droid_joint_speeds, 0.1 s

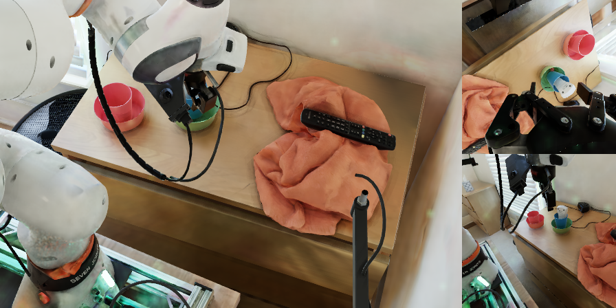R joints -6 -40 -17 -164 11 133 -1, 344 -67 239, 21 26 -94, 41 85 33, 78. Camera -303 -469 1059, 54 25 -80, 42 -91 0

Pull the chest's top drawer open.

[0.71, 0.66, -1.23, 0.14, 1.14, 0.21, -1.19, 0.11]
